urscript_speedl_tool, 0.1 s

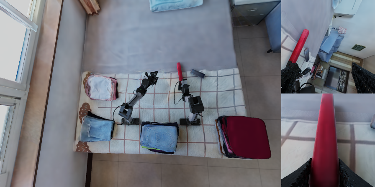R 247 1435 418, -8 55 83, 100 2 8, 40. L -15 1223 442, 66 24 71, 1 -95 30, 93. Camera 1459, -14 97 21, 99 14 0

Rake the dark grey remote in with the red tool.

speedl(in_tool([-0.015, -0.021, 0.023, 0.05, 0.04, -0.02]), a=5) # right
rq_move(255) # right
speedl(in_tool([0.000, 0.000, 0.000, 0.00, 0.00, 0.00]), a=5) # left
rq_move(3) # left
